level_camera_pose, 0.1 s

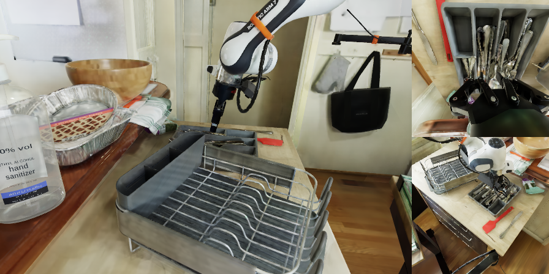R 42 353 839, -20 98 3, -15 -1 -99, 40. Camera 451, 1 43 90, 100 -3 0
R511588460480598503485499401040

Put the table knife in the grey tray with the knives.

R522585469487599502485500401041
